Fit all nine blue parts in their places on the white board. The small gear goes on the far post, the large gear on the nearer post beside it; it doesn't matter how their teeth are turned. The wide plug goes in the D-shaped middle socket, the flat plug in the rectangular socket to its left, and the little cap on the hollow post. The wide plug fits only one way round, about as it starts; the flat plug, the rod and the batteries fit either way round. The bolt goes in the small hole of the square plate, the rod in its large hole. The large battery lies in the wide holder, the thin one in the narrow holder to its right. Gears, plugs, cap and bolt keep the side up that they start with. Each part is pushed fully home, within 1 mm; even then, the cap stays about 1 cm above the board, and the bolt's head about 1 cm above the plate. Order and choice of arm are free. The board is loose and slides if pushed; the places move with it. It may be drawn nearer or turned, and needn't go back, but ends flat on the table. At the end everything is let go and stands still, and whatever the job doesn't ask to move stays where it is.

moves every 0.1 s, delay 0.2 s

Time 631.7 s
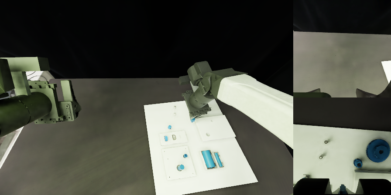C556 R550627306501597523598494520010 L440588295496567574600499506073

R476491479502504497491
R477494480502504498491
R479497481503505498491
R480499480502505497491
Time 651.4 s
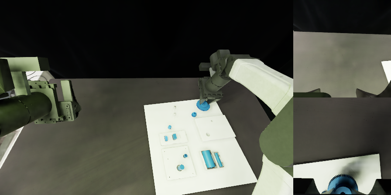C556 R570632328501597523600499500030 L440588295496567574600499506073

R455490488504487501490
R454501484502487500490
R455509482500487500490
R457511481499487500490
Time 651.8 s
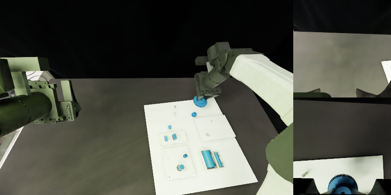C556 R561623327498595530600499509030 L440588295496567574600499506073

R460508482500488500490
R462507484501489500490
R466508485501490500490
R471509486501491500490
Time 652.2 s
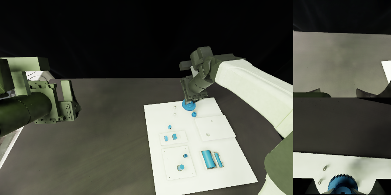C556 R548625323494595531598499522030 L440588295496567574600499506073

R476511487500493500490
R485509489499495500490
R490512490
R492514491
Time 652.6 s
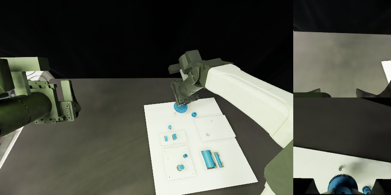C556 R539625321491594533595499530030 L440588295496567574600499506073

R491515490
R491515490
R491515490
R493516490
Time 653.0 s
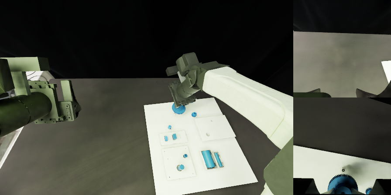C556 R537627320490594533595499532030 L440588295496567574600499506073

R493517490
R494515491
R495513491
R496513491
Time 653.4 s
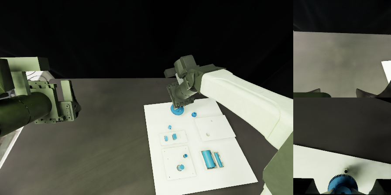C556 R536629320490594534594499533030 L440588295496567574600499506073

R496512491
R496512491
R496511492
R496509493
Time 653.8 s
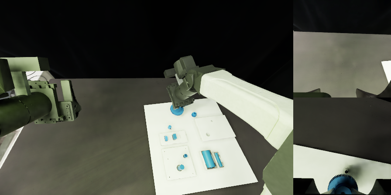C556 R536630320489594534594499533030 L440588295496567574600499506073

R498505496
R499504498
R500503499
hold
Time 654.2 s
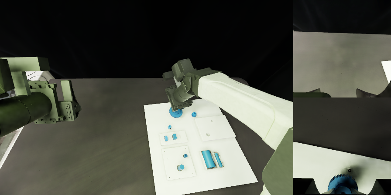C556 R535632318490594532594499533030 L440588295496567574600499506073

hold
hold
R500502499
R499504499
R499505498498500499490
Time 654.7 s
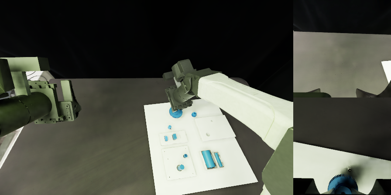C556 R535632318490594532595499533030 L440588295496567574600499506073

R500506499
R500507499
R501508499
R501510499497500498490
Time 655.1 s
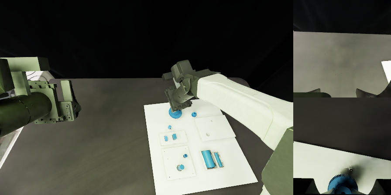C556 R534632317489594532594500533030 L440588295496567574600499506073

R502511498496500498490
R502512498496500498490
R502512498496500498490
R502510499497500498490
R502509499497500499490
R502508499
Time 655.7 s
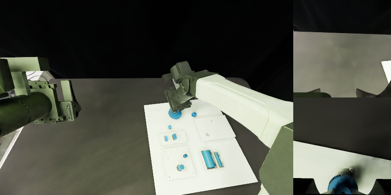C556 R534634317490595531594499533030 L440588295496567574600499506073

R502508499
R502508499
R502508499
R501507500
R501505501
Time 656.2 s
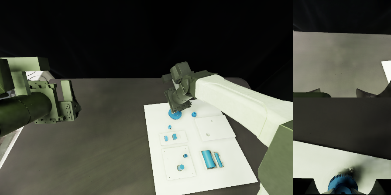C556 R534635317490595530594499533030 L440588295496567574600499506073

R500504501
R500501502500500500490
R500498502
R500498501
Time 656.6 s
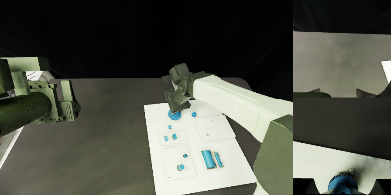C556 R534637317491595529594499533030 L440588295496567574600499506073

R500498501
R500498501
R500498501
R500498501
R500498501
R500498501
R500498501
R500498501
R500498501
R500498501
R499498501
R499498501
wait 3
R500502501498500499490
R500506501495500498490
R500507501495500498490
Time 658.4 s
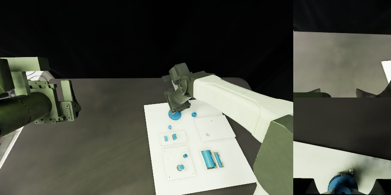C556 R534636317491595528594499533030 L440588295496567574600499506073

R500511500
R501510500
R501509499
R501508499
